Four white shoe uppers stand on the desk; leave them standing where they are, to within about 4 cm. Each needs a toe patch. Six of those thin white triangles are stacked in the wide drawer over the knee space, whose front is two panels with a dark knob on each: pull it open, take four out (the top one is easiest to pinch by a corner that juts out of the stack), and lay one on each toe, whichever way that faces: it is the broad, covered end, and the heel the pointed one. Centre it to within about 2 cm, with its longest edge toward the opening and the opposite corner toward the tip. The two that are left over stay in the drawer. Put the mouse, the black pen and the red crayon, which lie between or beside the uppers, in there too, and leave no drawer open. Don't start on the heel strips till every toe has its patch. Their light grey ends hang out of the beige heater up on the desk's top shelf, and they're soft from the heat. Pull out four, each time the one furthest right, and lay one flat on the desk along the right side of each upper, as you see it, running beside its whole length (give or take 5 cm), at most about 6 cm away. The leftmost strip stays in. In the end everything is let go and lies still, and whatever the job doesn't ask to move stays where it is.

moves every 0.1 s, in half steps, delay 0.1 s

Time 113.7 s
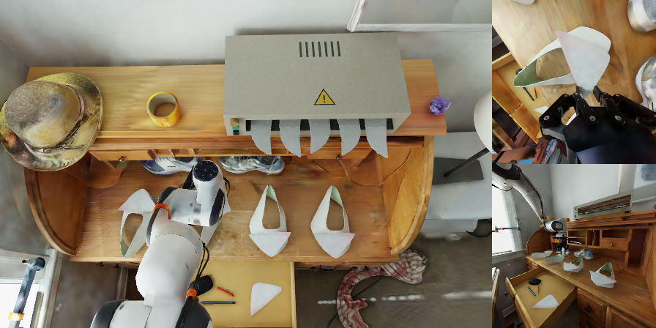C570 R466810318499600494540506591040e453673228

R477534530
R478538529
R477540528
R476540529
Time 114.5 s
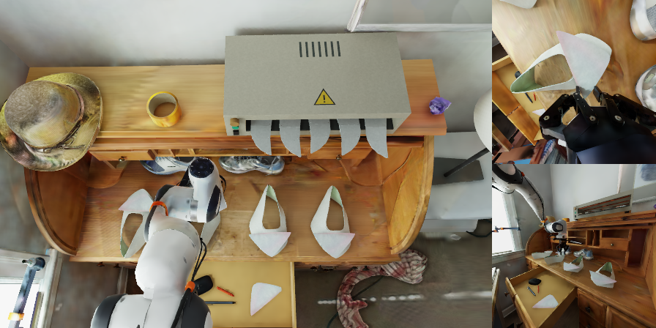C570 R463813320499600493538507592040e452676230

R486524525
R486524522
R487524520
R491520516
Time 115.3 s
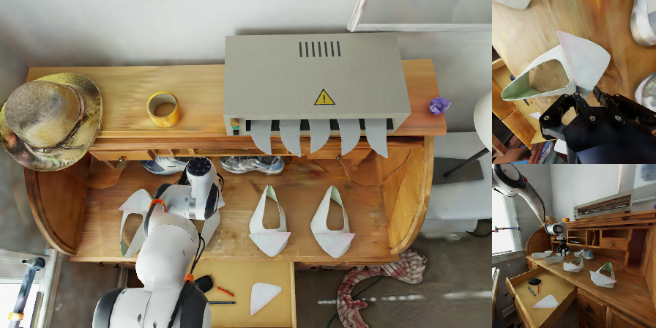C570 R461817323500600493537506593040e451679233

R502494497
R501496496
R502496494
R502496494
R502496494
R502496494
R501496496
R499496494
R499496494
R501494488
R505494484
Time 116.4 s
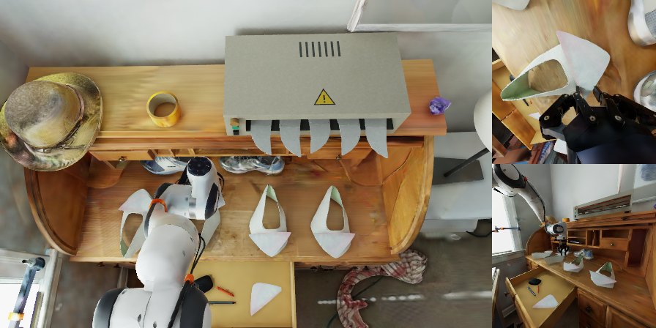C570 R461816323500600494538506593040e451679233

R505496486
R504496491
R502498494500498500516
R501498498500498500516
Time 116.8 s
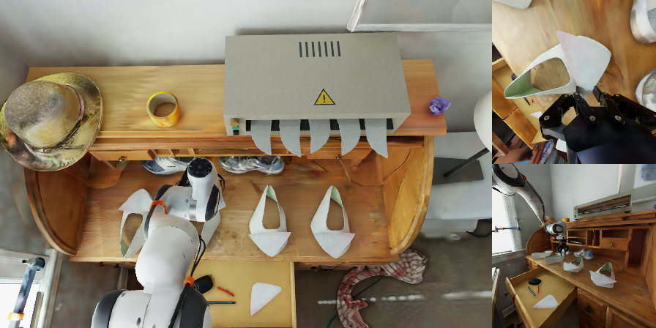C570 R462816322500600494538506592040e451678232

R501494498500498500516
R500490500500498500511
R503466480
R503442460
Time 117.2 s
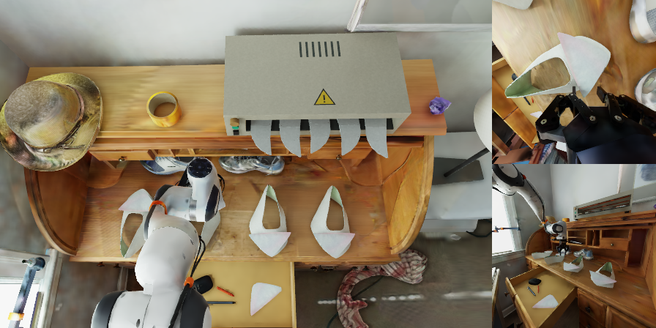C570 R462815322500600494538506592056e451677231

R508436449498498499483
R512438441498498499482
R516448439497496498465
R520458440496496499476
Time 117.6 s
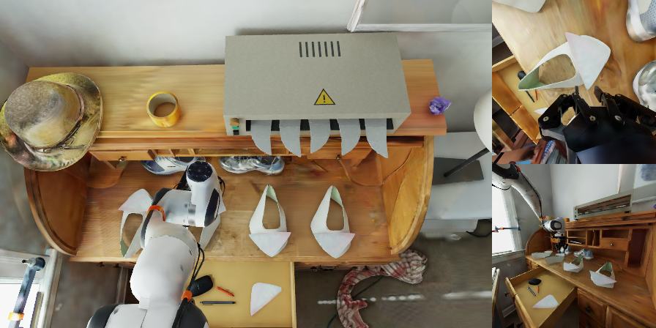C570 R463807317499600495539505592040e451671225

R523464442496494499465
R526468445497494498475
R521476458497494498483
R514484471497494498493
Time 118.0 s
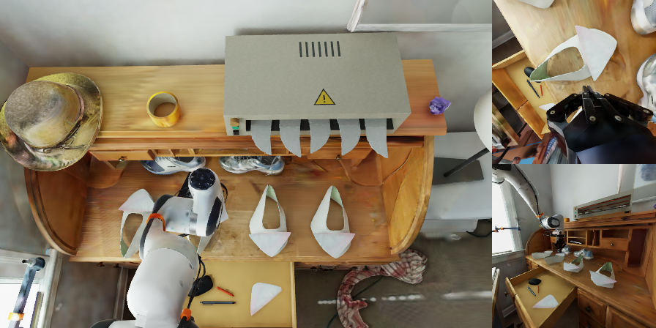C570 R465803310499600495540505592004e452666219

R509490484497494498500
R508494493497494498500
R507496498497494498500
R508498499497494498500
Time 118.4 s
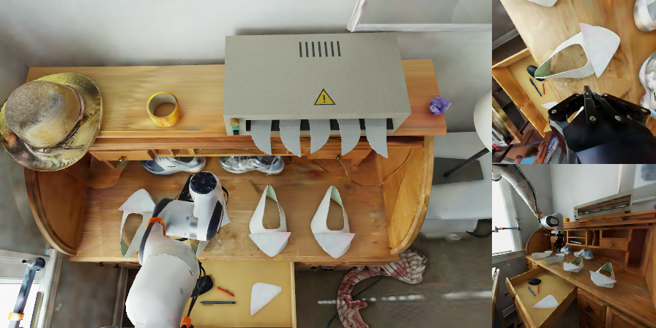C570 R466801307499600495540505592000e452664217

R507498498497494498500
R506498499
R504496501
R502496504
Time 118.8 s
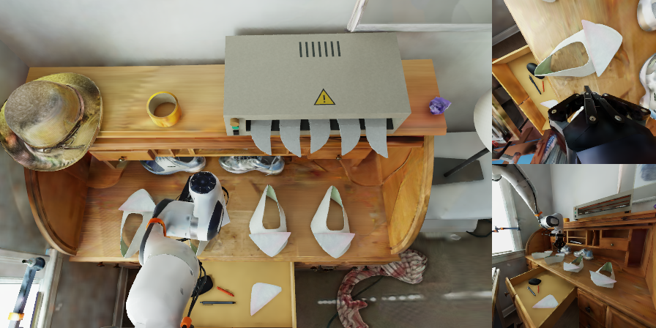C570 R467801307500600494537506593000e452664217

R499496504
R499498504
hold
hold
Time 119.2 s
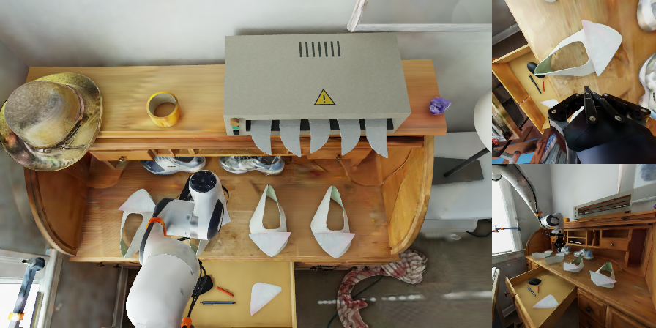C570 R467801307500600494537506593000e452664217

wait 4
R500504500e500502503
R501506498e500502503
R506508495499498502500e500502503
R512512491499494502500e502502504
R518516486496492502500e504504505
R524520478495490504500e504504505
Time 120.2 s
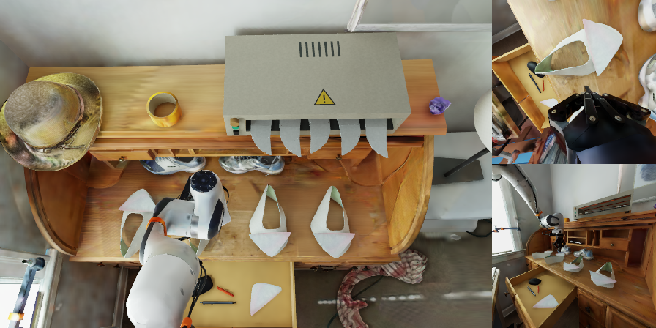C570 R467801306500600493535507593000e453664217

R528524473495488504500e505504506
R530528470495484506500e505506506
R532530467494482508500e507506508
R533532462496482509500e506506509
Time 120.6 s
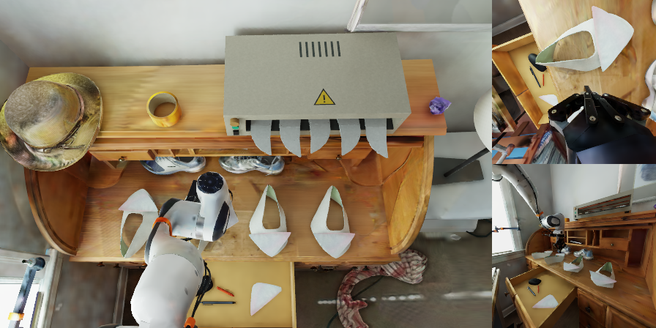C570 R472803303500600490528510596000e453665217

R536534459494480511500e507506508
R536536455496478512500e507506508
R539536452495478514500e508506509
R541536448495476514500e508508509
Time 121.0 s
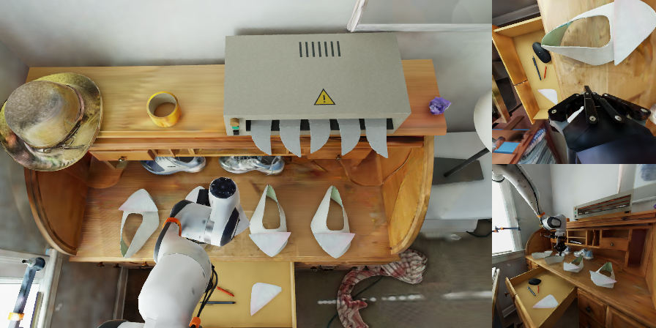C570 R478807297497599486516514598000e455665218

R542536447496474515500e508508509
R543536442496472515500e508508509
R543536440498472516500e510508510
R545536436498472516500e510508510
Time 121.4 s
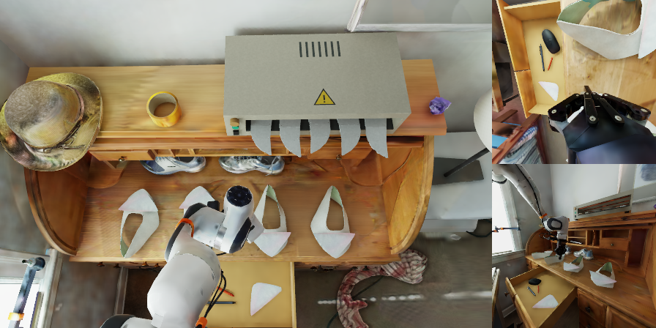C570 R485811289493598483500518598000e456666219

R545536434498470519500e510508510
R546534432498470519500e510510510
R544534431501468518500e512510511
R546534429503468520500e513510510
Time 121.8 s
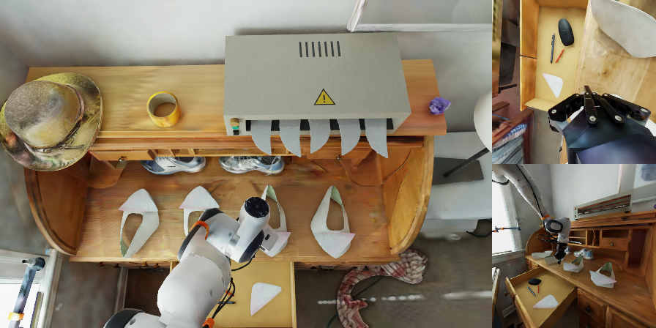C570 R492815279488597479482519597000e458667220

R542532427503468520500e511508508
R544530425506468519500e511508508
R544528425507468520500e511508508
R542526424508468519500e511508508
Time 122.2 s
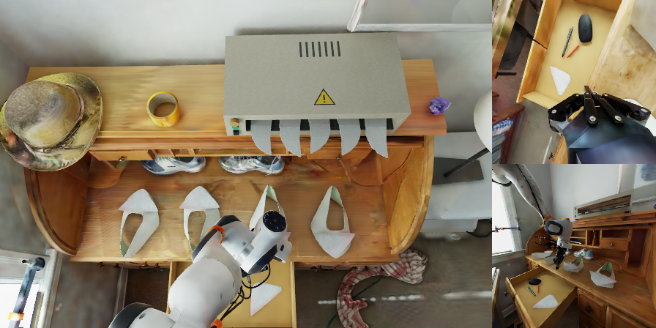C570 R499819268482596477463515592000e461668221

R542526421508468519500e511508508
R539524422511468518500e511510508
R539522422513468520500e511510508
R538520423514468518500e511510508
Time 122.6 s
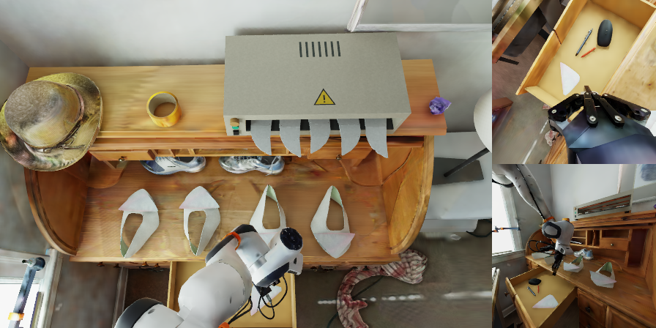C570 R505823256476594476446507584000e463669222

R538518423515468516500e512510507
R536518422516468515500e512508507
R535516424516468515500e512508507
R534514425518470513500e511508508
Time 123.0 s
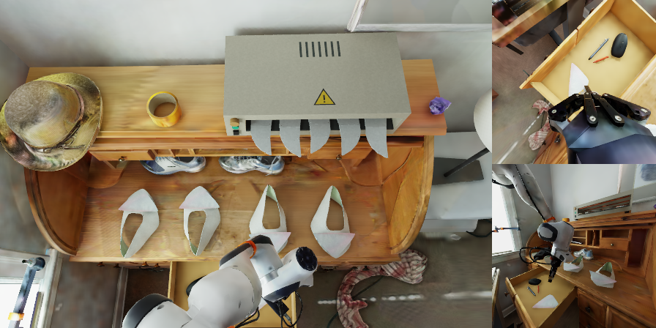C570 R510825244471593478431496573000e465670222

R532512427519470512500e510508507
R531510428520472510500e510508507
R530510427520472510500e510508507
R530508430521472508500e511508506
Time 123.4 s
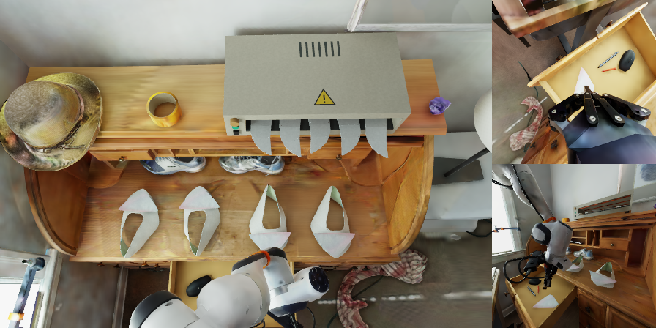C570 R514826233467592481421484559000e467671223

R529508432520472507500e511508506
R529506434521474506500e508508506
R528504436520476503500e508508506
R527502438520476503500e506506505
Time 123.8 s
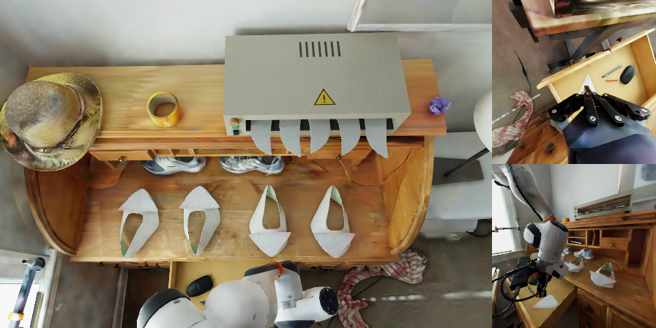C570 R517827223464592484414474544000e469672223

R526502439520476500500e506506505
R525502444520478500500e506506505
R524502445518478499500e506506505
R524500448517480498500e506506505
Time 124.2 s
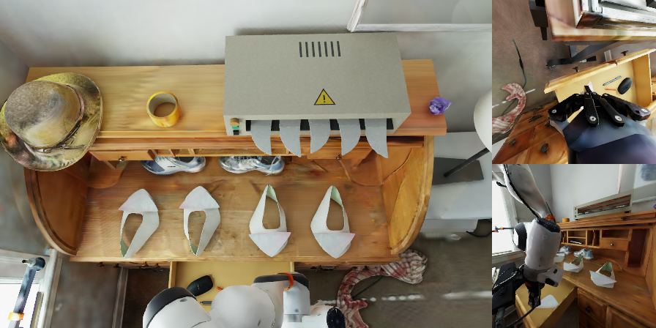C570 R519827214462592488410467529000e470673223

R524500451518480496500e505506504
R522498454516482495500e504506505
R522498457515484494500e504506505
R521498458514486495500e504506505
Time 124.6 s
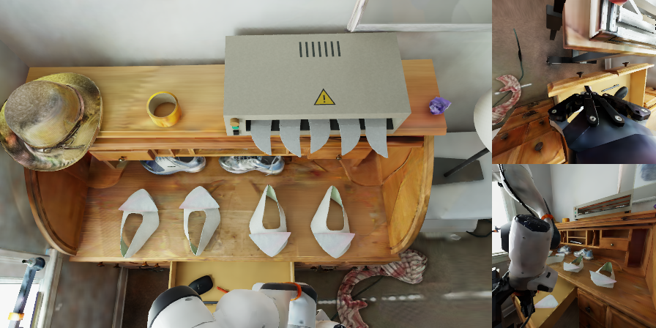C570 R520827208462592492408464516000e471673223

R520498463512488494500e504506505
R521498466510488493500e504506505
R521498468510490493500e502504504
R520498473508492493500e502504504
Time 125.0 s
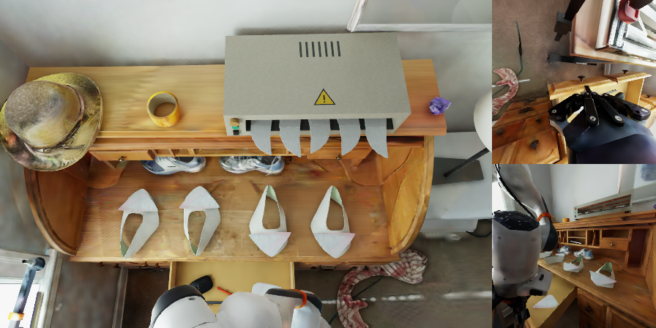C570 R521826203463593494407463506000e472673223

R520498477508494493500e502504504
R518500479505498494500e502504504
R518500483503500492500e500504503
R518500486502502494500e499504504
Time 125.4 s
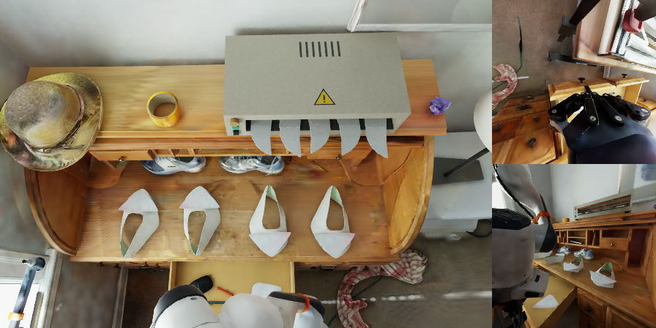C570 R521826201463593496407463501000e472674223

R518500489500502493500
R519500492500502493500
R519500492500502493500
R519500492500502493500
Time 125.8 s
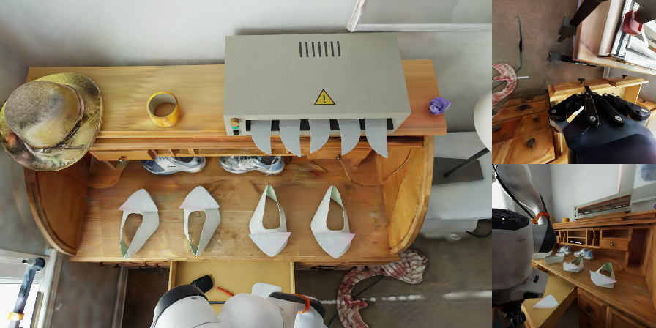C570 R521826200463593496407463500000e472674224

R516500492500502493500
R514500495499502494500
R510500497
R506500499
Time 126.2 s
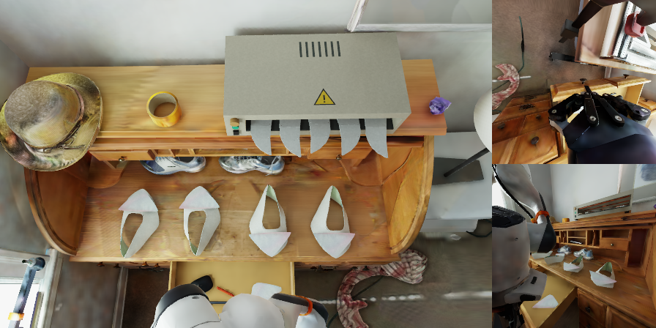C570 R523826199464593497407464501000e472674224

hold
hold
hold
hold
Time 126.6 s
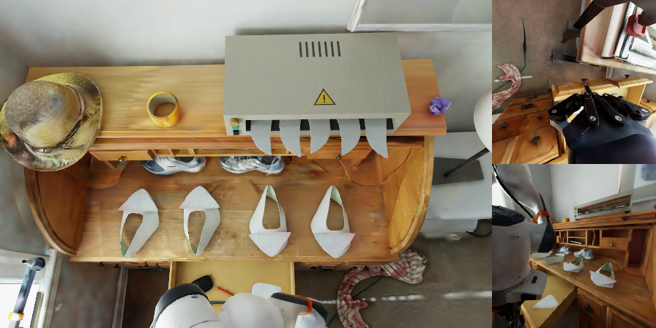C570 R524826199466594497406466501000e472674224

hold
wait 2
R498518499
R497536500
R498562499
